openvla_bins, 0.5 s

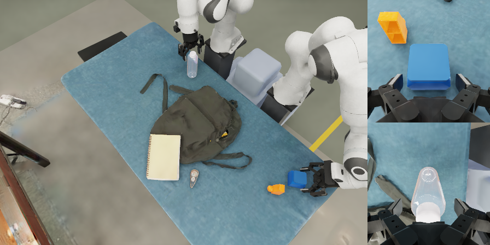R 45 -351 1244, 11 61 78, 83 -50 27, 85. L 536 259 1065, -60 25 76, 22 -86 45, 85. Camera 1093, 0 -46 -89

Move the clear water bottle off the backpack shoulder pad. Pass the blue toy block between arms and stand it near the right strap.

128 128 129 128 128 128 255 128 128 128 128 128 128 255
